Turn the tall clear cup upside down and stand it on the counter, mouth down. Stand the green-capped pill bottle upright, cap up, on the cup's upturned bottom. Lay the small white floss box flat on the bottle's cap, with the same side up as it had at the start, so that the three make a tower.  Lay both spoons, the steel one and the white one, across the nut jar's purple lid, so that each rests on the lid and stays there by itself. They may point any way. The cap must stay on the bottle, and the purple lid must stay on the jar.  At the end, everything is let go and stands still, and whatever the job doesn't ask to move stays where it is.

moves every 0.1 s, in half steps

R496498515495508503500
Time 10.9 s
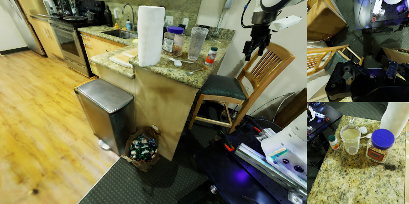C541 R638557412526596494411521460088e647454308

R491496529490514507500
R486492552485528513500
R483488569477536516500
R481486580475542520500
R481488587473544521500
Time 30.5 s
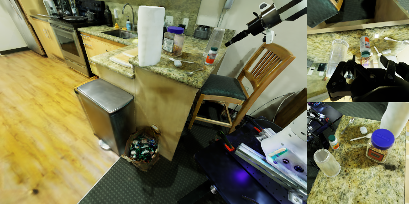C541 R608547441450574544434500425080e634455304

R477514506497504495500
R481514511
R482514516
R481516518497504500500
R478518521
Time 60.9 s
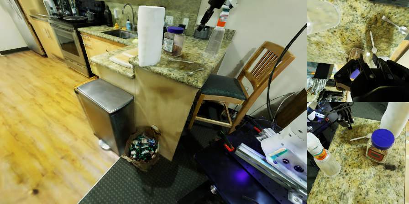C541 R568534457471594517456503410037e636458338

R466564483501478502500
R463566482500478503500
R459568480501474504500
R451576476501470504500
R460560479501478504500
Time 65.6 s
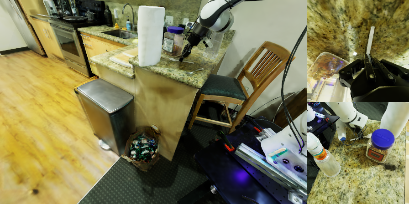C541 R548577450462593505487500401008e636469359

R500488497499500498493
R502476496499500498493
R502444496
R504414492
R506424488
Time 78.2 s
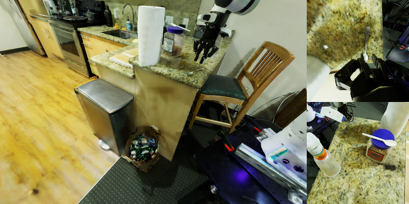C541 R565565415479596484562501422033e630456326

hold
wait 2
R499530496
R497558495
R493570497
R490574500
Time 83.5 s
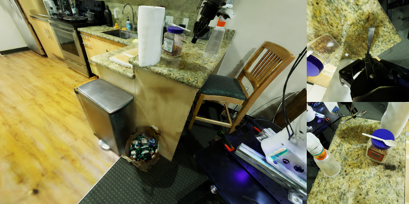C541 R556542434471596501512505401005e632457330

R464428587493554500495
R461444587493550500495
R461460577493542500495
R457472580491540501495
R456480586491540501495
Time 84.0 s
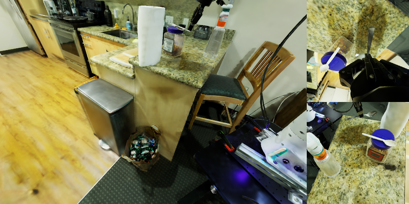C541 R551532447471595508485504401005e634459340

R455484589493540500495
R454488594493542500495
R454492597493542500495
R455494591493540500495
R454498594494544499495
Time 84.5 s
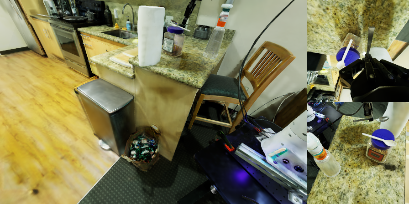C541 R544527463472595514460502408005e632468357

R456500593494548499495
R461504577496540498495
R466510569496544498495
R469512564496548498495
R476512549498540497495
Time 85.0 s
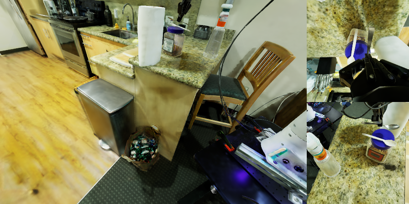C541 R539525475475595519440500420005e625476367

R481522536498534497495
R487534524498532497495
R494532516498524494495
R497534512500516493495
R495532511501512494495
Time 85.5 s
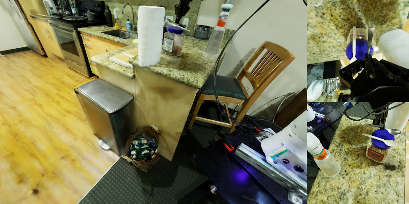C541 R537528478477595520429497430005e622480369

R496532508501508494495
R497534510503508493495
R496536508504506495495
R496538508504506495495
R495536506504506495495
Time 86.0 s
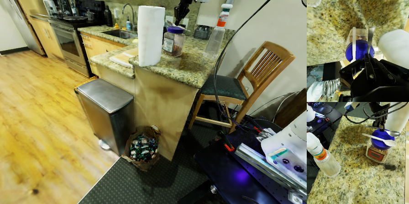C541 R537531478477595519429497430005e622481370

R497530507504506495495
R497524507504506495495
R497522507504506495495
R497520507504506495495
R497520507504506495495
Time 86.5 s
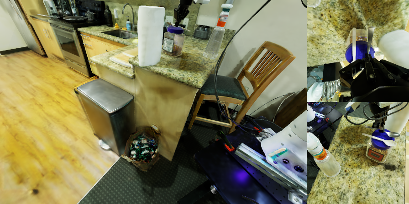C541 R537533479478596520428498431005e622481370

R495518506505506497495
R495512503
R497506502
hold
hold
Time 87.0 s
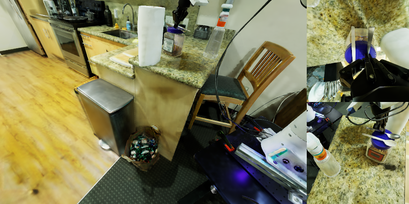C541 R536535479480595522426500432005e621481370

hold
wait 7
R503500498499500498515
R503500498499500498515
R503500498499500498513
hold
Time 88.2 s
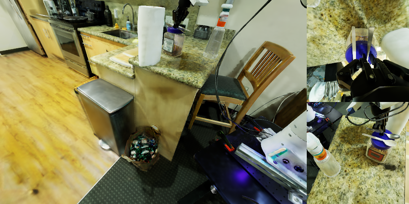C541 R537535480480595522426500433020e621481370

R501488494
R503476493
R504458492
R506440491
R510420486
R512406482
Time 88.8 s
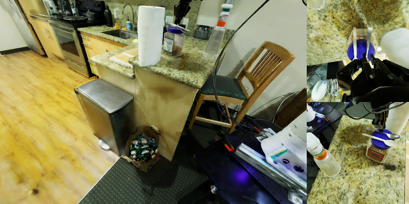C541 R538527479481596523426501433020e621480369

R521392470
R528380460
R520412466495496503500
R511446475496494505500
R502480486495494503500
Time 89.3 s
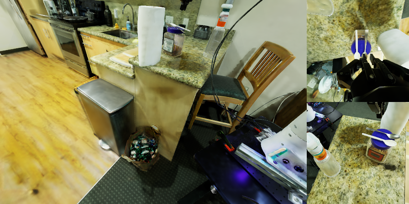C541 R542511474482595525425503434020e622476365

R500500493493494505500
R498504494493494505500
R498504494493494505500
R498502497495494503500
R496502498497496502500
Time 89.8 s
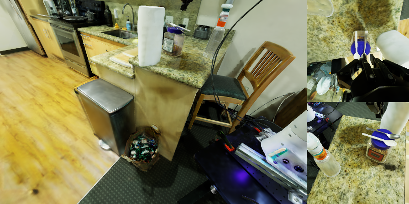C541 R543511474481596523426501433020e622476365

R494500499
R494498499
R496496501
R498496501
R498496501
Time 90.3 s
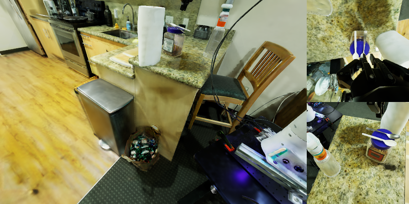C541 R542511473480596522427500432020e622476365

hold
hold
hold
hold
hold
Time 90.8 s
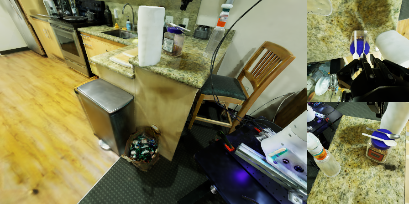C541 R542511474480596521427500432020e622476365

hold
hold
hold
hold
hold
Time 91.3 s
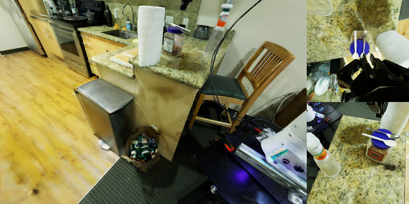C541 R542511474480596521427500432020e622476365

hold
hold
hold
hold
hold
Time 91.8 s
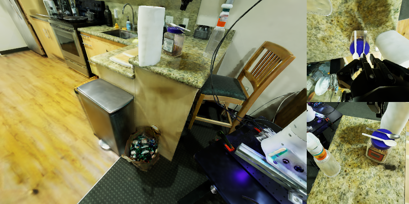C541 R542511474480596521427500432020e622476365

done
